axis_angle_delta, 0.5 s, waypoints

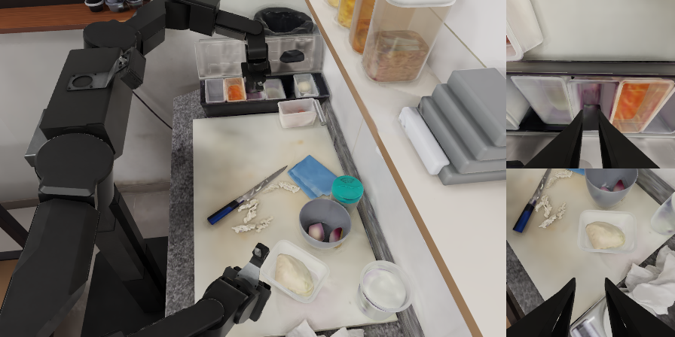R 304 -329 167, 36 46 -81, 78 -62 -1, 38. L 401 443 121, 1 17 -98, -100 0 -1, 19. Camera 266 -625 922, 7 64 -77, 99 -12 0

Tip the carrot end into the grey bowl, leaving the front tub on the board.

right position: 0.0 0.0 0.0; rotation: -0.24 -0.55 -0.80 0.1; gripper: 3.8
left position: -13.0 0.7 0.5; rotation: -0.10 0.47 -0.88 1.0; gripper: 2.0
